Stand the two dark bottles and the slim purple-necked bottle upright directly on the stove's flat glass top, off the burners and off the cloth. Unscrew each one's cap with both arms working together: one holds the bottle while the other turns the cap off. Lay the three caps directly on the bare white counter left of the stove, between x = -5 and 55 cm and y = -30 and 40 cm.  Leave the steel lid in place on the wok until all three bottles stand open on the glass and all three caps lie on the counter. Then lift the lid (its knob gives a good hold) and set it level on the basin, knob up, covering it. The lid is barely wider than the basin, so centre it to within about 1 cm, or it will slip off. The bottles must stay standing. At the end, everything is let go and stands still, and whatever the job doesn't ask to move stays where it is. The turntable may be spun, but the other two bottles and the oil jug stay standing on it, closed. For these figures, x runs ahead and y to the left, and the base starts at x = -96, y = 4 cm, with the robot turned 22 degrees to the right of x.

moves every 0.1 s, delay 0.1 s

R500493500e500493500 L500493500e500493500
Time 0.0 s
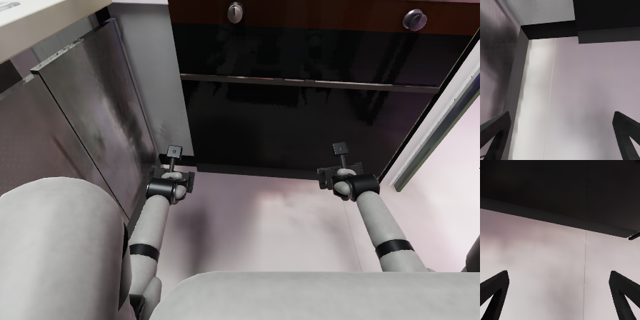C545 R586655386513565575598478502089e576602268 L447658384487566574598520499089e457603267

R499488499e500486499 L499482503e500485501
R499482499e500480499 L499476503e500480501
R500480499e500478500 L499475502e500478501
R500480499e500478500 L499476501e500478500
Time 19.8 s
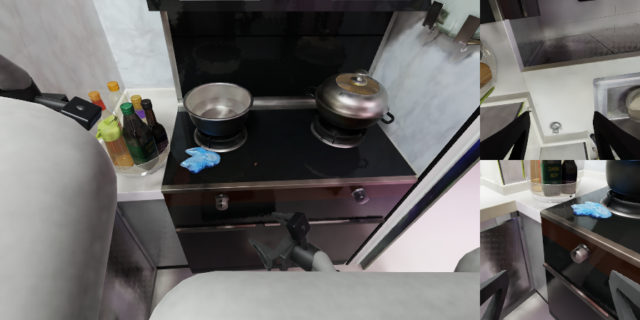C546 R515633325426517565566500575089e599593229 L418579330500600500492500400055e418497244

B519504495
B519504495
B519505495
B519505495
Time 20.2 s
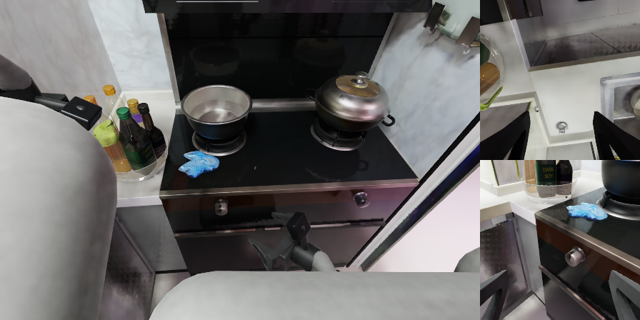C545 R517633325427517566567500575089e601592229 L420578332500600500490500400055e419496246

B519505495
B518505496
B518505495
B518505495
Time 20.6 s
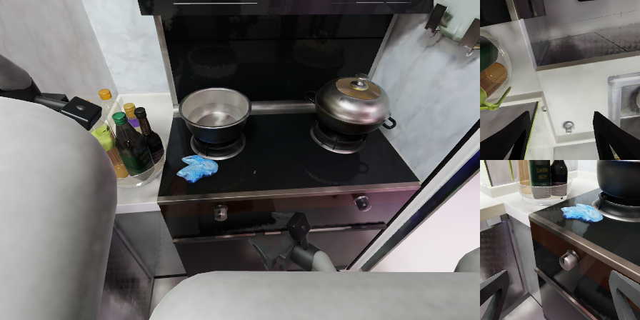C545 R517632323427517566567500574089e601591226 L420578329500600500490500400055e419496244

B518505495
B519505495
B519505495
B519505496
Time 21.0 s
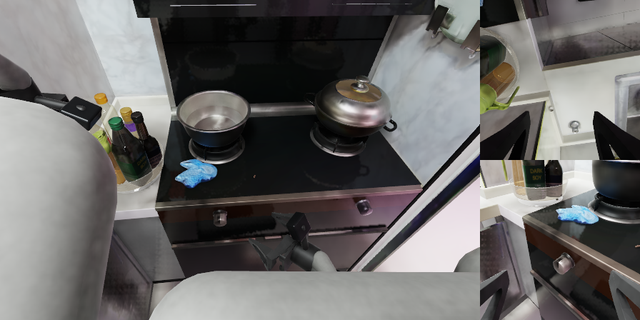C545 R516633324426517565566500575089e600592228 L419579329500600500492500400055e419497243

B519505496
B518505496
B518505495
B518504495
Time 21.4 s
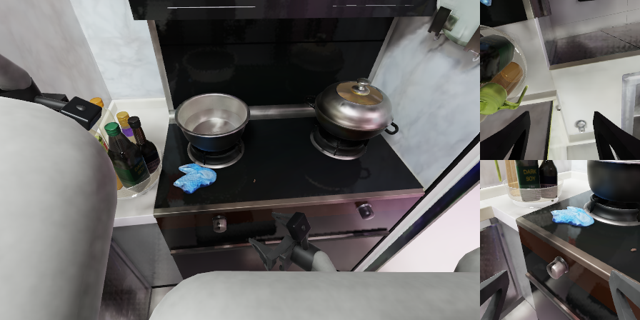C546 R516633318426517565566500575089e601592222 L419579323500600500491500400055e419497237

B518504495
B519504495
B519505495
B519505495
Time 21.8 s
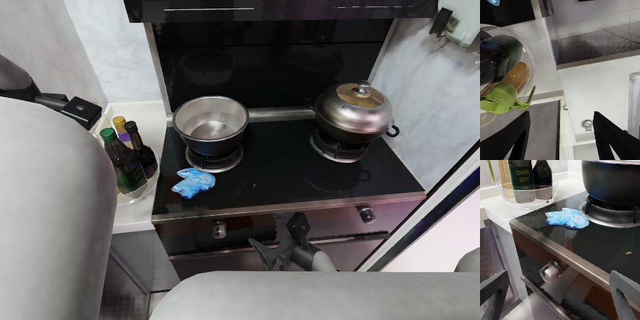C546 R516637326426517565566500575089e601596230 L419583331500600500491500400055e419501245

B519505495
B519505495
B518504496
B518504496
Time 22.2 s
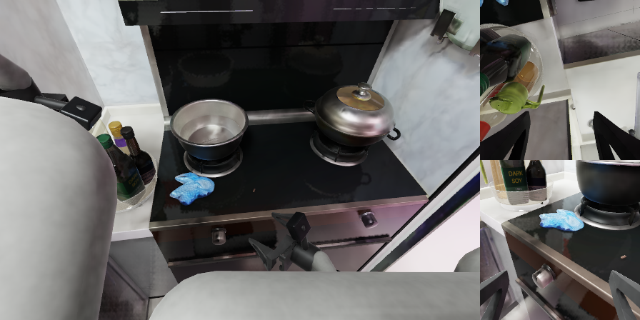C544 R513635324426517565566500575089e598594228 L416581329500600500492500400055e416499243

B518504495
B518504495
B519504495
B519504495
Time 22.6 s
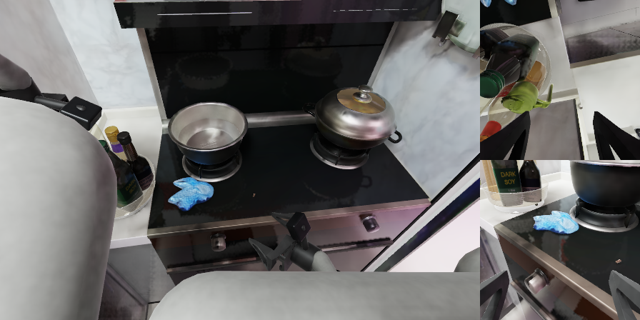C546 R517632325426517566566500575089e601591228 L420577331500600500491500400055e419495245

B519504495
B519504495
B519504495
B519504496
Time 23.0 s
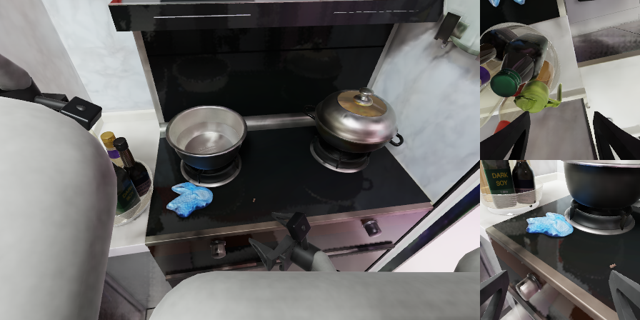C545 R515633324426517565566500575089e600592228 L419579330500600500491500400055e418497244

B519504496
B518504495
B518504495
B518504495
